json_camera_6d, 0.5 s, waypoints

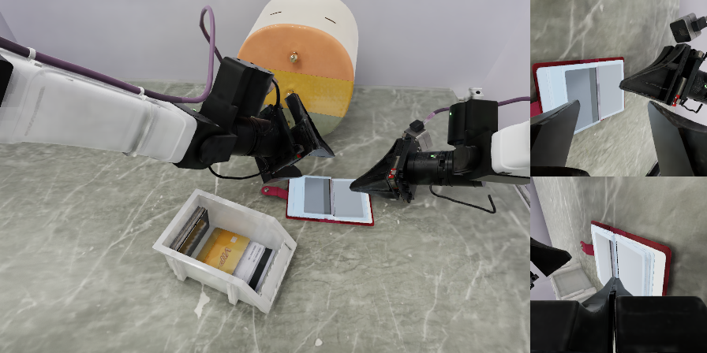R 171 13 614, -74 -1 67, 51 64 58, 0. L 78 -28 576, 68 -2 73, 66 -42 -62, 70. Camera 501, 3 -66 -75
{"right": {"position": [0.171, 0.013, 0.614], "rotation": [0.434, -0.769, 0.469, 0.510, 0.639, 0.576], "gripper": 0.000}, "left": {"position": [0.078, -0.028, 0.576], "rotation": [-0.322, -0.905, 0.278, 0.658, -0.425, -0.621], "gripper": 0.070}}

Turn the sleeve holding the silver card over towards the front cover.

{"right": {"position": [0.152, 0.021, 0.615], "rotation": [0.411, -0.761, 0.501, 0.441, 0.647, 0.622], "gripper": 0.000}, "left": {"position": [0.079, -0.008, 0.593], "rotation": [-0.330, -0.896, 0.298, 0.672, -0.445, -0.592], "gripper": 0.070}}
